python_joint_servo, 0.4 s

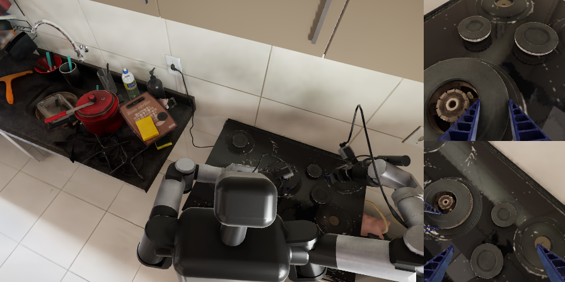R joints -63 -129 72 -109 -140 43 -132, 349 -441 173, 53 26 -81, 44 -90 0, 102. L joints -82 15 -79 -88 40 36 51, 339 -283 31, 25 -77 -59, -95 -31 0, 37. Camera -165 38 1162, 54 4 -84, 5 -100 -1
right.servo_j([-1.108, -2.249, 1.253, -1.903, -2.436, 0.755, -2.310])
right.gripper.move(0.102)
left.servo_j([-1.423, 0.256, -1.370, -1.539, 0.699, 0.637, 0.889])
left.gripper.move(0.037)

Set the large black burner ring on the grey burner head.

right.gripper.move(0.103)
left.servo_j([-1.406, 0.248, -1.381, -1.520, 0.685, 0.622, 0.892])
left.gripper.move(0.052)
